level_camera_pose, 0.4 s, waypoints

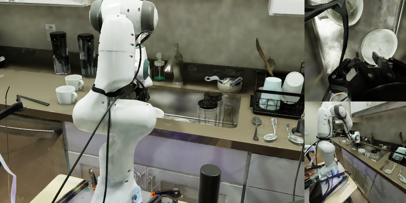R -54 659 1409, 5 99 17, 31 -17 94, 45. Camera 604, 0 40 92, 100 0 0
R486665602505599517531483594045

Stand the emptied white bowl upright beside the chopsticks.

R489686606505599516530483594045
